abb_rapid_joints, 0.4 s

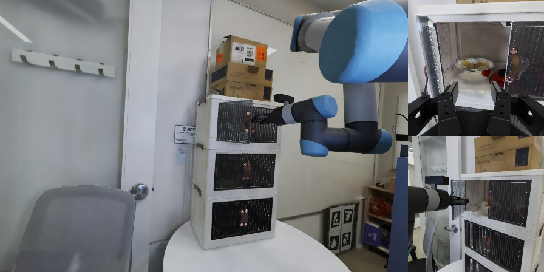R joints -216 -33 134 -270 -47 -8, 563 -36 690, 98 13 -14, 13 -99 0, 48. Camera -68 461 628, 94 -35 -3, -35 -94 6
MoveAbsJ [-216.2,-32.8,134.1,-270.4,-46.6,-7.6], vmax, fine, tool0;
g_MoveTo 47.7;

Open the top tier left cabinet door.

MoveAbsJ [-212.0,-31.6,136.9,-274.7,-50.7,-6.5], vmax, fine, tool0;
g_MoveTo 47.8;
